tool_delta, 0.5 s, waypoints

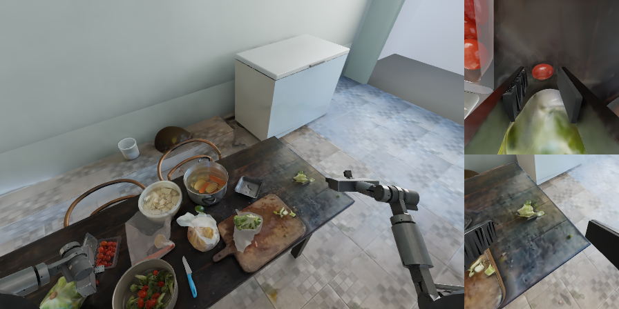R 499 825 650, -1 68 73, 100 1 1, 96. L -596 1060 285, -14 99 -6, 46 1 -89, 32. Base. Camera 1090, 0 71 71, 100 0 0

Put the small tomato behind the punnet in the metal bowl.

R500500500 L500500513500500500499 B500500500
